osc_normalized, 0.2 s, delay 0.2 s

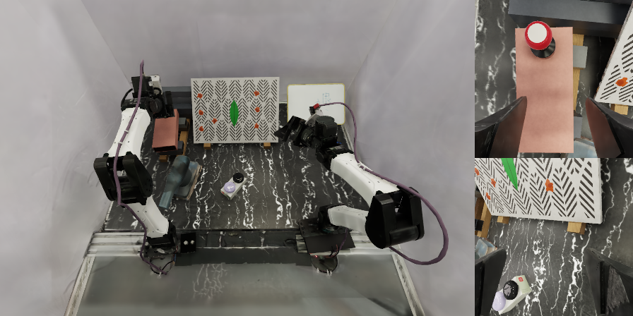R 348 -200 178, 84 38 -38, 10 -81 -58, 90. L 498 304 218, 75 2 -67, 1 -100 -1, 67. Camera -150 46 852, 52 -4 -86, -11 -99 -2

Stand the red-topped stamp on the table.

[0.000, 0.000, 0.000, 0.000, 0.000, 0.000, -1.00, 0.038, 0.014, -0.020, 0.005, 0.001, 0.003, -0.51]
